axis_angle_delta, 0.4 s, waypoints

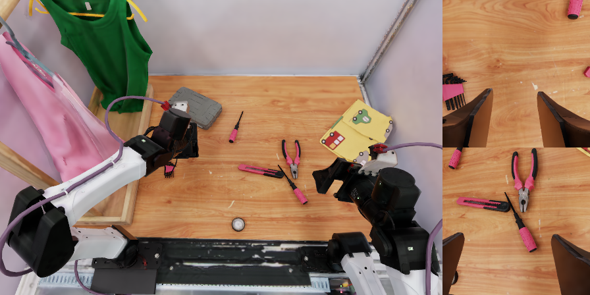R 178 -263 211, 88 17 -44, 1 -94 -33, 88. L 303 133 143, 69 -17 -71, -7 -98 16, 45. Camera -118 11 854, 51 3 -86, 2 -100 -2

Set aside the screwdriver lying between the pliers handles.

left position: 11.2 -11.2 -5.9; rotation: 0.60 0.59 -0.54 17.9; gripper: 4.4
